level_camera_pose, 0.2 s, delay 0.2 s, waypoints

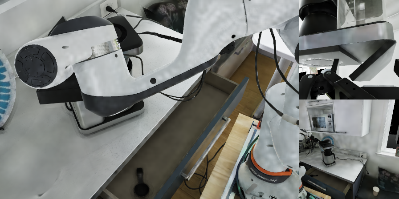R -212 510 602, -10 60 80, -99 -2 -11, 88. Camera 1057, 0 76 65, 100 0 0
R447628400490560580401498489088

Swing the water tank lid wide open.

R438624399488561578401498487088
